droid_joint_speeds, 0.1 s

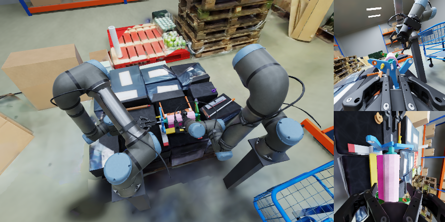R joints -2 -125 -135 -8 45 -3, 340 10 207, 72 3 -69, 69 0 72, 87. L joints -59 -147 -122 -89 30 194, 388 209 161, 0 -100 0, -96 0 -29, 23. Camera -264 245 1146, 59 -12 -79, -22 -98 -1

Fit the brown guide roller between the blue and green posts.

[0.00, 0.00, 0.00, 0.00, 0.00, 0.00, 0.00, 0.03, 0.00, -0.01, 0.00, 0.03, 0.00, 0.75]
